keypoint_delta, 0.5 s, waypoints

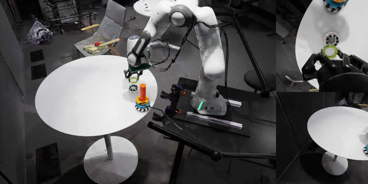R -37 971 1209, -2 100 0, -93 -2 -37, 66. Camera 1045, 0 67 74, 100 0 0

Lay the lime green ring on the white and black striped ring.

R500500460487497492524501509
